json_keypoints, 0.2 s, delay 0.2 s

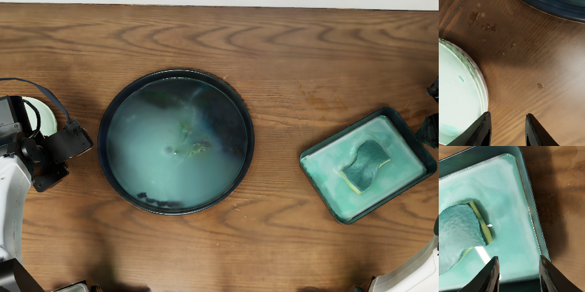R 360 -423 106, 19 20 -96, 26 -95 -15, 29. L 282 352 109, 28 10 -95, -75 -59 -28, 25. Camera 29 16 901, 35 0 -94, 2 -100 1
{"right": {"points": [336.8, -446.3, 221.7, 353.1, -399.2, 109.9, 365.9, -445.8, 102.8]}, "left": {"points": [248.3, 339.8, 224.0, 264.8, 338.7, 103.0, 298.9, 365.6, 115.9]}}

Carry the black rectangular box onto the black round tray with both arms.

{"right": {"points": [356.6, -474.9, 221.7, 364.1, -420.9, 112.1, 385.4, -463.4, 103.3]}, "left": {"points": [242.1, 284.3, 228.5, 259.8, 280.9, 107.7, 288.4, 314.6, 119.6]}}
